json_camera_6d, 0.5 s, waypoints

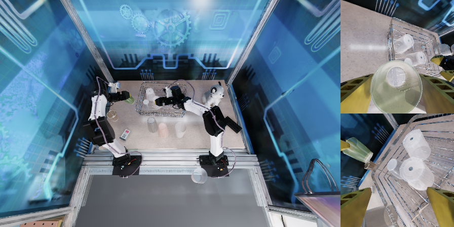R -76 -95 976, -79 -3 61, 60 -22 77, 91. L -327 -124 937, 50 -15 85, 84 -12 -52, 71. Camera 953, 0 -51 -86
{"right": {"position": [-0.076, -0.095, 0.976], "rotation": [-0.104, -0.976, -0.192, 0.599, -0.216, 0.772], "gripper": 0.091}, "left": {"position": [-0.327, -0.124, 0.937], "rotation": [-0.179, -0.982, -0.065, 0.845, -0.120, -0.521], "gripper": 0.071}}

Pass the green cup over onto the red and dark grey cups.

{"right": {"position": [-0.078, -0.104, 0.900], "rotation": [0.383, -0.904, 0.192, 0.241, 0.298, 0.924], "gripper": 0.093}, "left": {"position": [-0.233, -0.124, 0.883], "rotation": [-0.599, -0.779, 0.184, 0.322, -0.445, -0.835], "gripper": 0.031}}
